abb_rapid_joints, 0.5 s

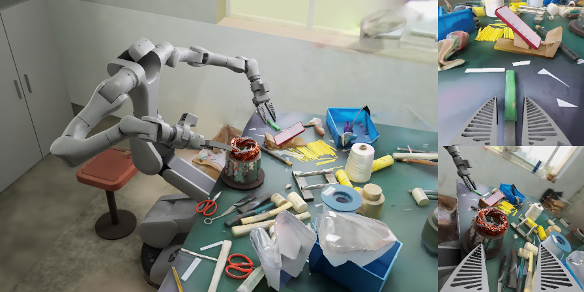R joints -122 -55 50 -146 31 -34 53, 422 -172 280, 56 64 -53, 83 -37 42, 106. L joints 95 71 -3 -59 -35 -1 -67, 461 537 20, 53 -47 -71, -66 -75 0, 51. Camera 899 -1457 1226, -29 77 -56, 94 35 0
T_ROB_R: MoveAbsJ [-122.3,-55.4,49.7,-146.4,31.3,-34.0,52.5], vmax, fine, tool0;
T_ROB_R: g_MoveTo 105.9;
T_ROB_L: MoveAbsJ [94.9,70.7,-3.1,-58.7,-34.8,-0.6,-67.2], vmax, fine, tool0;
T_ROB_L: g_MoveTo 51.2;

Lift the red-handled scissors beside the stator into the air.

T_ROB_R: g_MoveTo 107.8;
T_ROB_L: MoveAbsJ [101.7,72.5,-8.8,-61.6,-37.7,-0.6,-66.1], vmax, fine, tool0;
T_ROB_L: g_MoveTo 52.5;
